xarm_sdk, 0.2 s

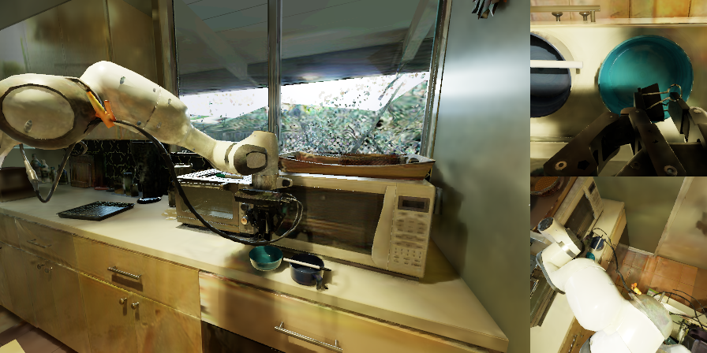R 624 -268 109, 2 1 -100, -12 99 0, 29. Camera 33 -602 431, 86 49 -17, 49 -87 0
arm.set_servo_cartesian([624.2, -268.4, 108.9, 179.8, 1.0, -172.9])
arm.set_gripper_position(283)

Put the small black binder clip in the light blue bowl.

arm.set_servo_cartesian([625.3, -270.9, 72.3, 179.9, 1.2, -172.9])
arm.set_gripper_position(2)
